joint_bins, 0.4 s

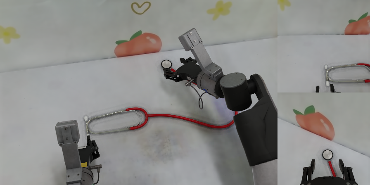R joints 17 5 -8 -84 -8 45 24, 591 -109 64, 71 34 -62, 43 -90 0, 58. L joints 26 5 9 -124 -9 43 14, 397 194 61, 79 1 -62, 1 -100 0, 27. Camera 131 82 827, 45 -7 -89, -16 -99 0

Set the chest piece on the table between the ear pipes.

135 125 127 147 128 116 125 208 114 126 130 148 128 123 128 97
